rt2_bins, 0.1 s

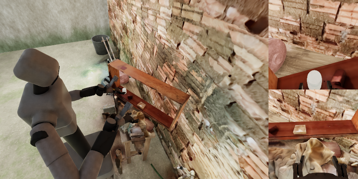R 480 -115 173, 73 35 -58, 43 -90 0, 70. L 497 266 82, 80 22 -56, 26 -96 -1, 63. Camera 294 -616 1017, 25 65 -71, 94 -35 0

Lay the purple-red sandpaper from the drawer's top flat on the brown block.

0 128 128 128 128 128 128 0 121 120 138 128 131 113 24
